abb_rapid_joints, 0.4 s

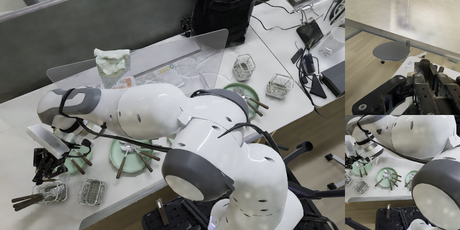R joints 5 28 32 -110 68 118 50, 404 527 301, -43 83 -35, 88 47 1, 14. Camera 138 173 1039, 34 -17 -92, -45 -89 0
MoveAbsJ [4.7,27.5,32.4,-110.4,68.0,118.2,49.5], vmax, fine, tool0;
g_MoveTo 14.4;

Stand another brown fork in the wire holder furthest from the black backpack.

MoveAbsJ [5.0,34.0,35.1,-106.8,78.5,121.1,45.1], vmax, fine, tool0;
g_MoveTo 0.3;
